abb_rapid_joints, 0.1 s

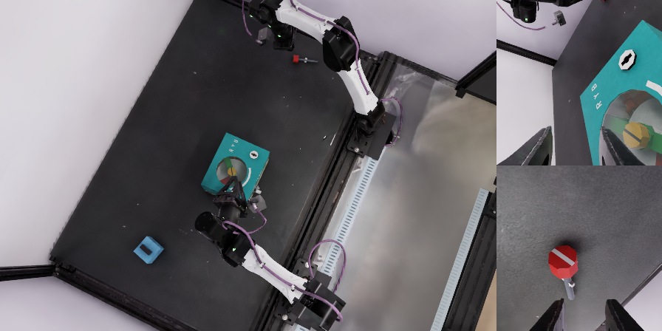R joints -14 132 117 -90 14 -31, 364 -444 80, -31 -18 -93, 32 -95 8, 22. L joints -10 80 49 -6 59 97, 309 100 209, 24 -92 -30, -49 15 -86, 27. Camera 192 275 1369, 9 -20 -98, -90 -43 0
T_ROB_R: MoveAbsJ [-14.5,132.3,116.9,-89.7,14.4,-30.5], vmax, fine, tool0;
T_ROB_R: g_MoveTo 21.9;
T_ROB_L: MoveAbsJ [-10.0,79.9,48.5,-5.8,59.4,97.5], vmax, fine, tool0;
T_ROB_L: g_MoveTo 26.7;

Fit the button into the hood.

T_ROB_R: MoveAbsJ [-13.5,134.5,118.1,-93.2,13.1,-32.1], vmax, fine, tool0;
T_ROB_R: g_MoveTo 21.0;
T_ROB_L: g_MoveTo 26.3;
